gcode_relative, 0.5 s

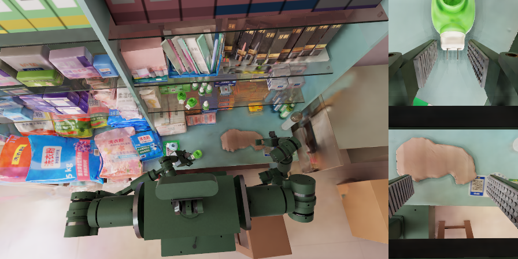R 317 -432 266, 31 1 -95, 3 -100 0, 85. L 301 1 23, 20 -41 -89, -90 -44 0, 39. Camera 10 -24 1397, 34 -1 -94, -7 -100 -2

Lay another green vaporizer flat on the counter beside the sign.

T2 G91 G1 X10.3 Y13.8 Z69.9 A5.0 B2.3 C-4.2 S41.5
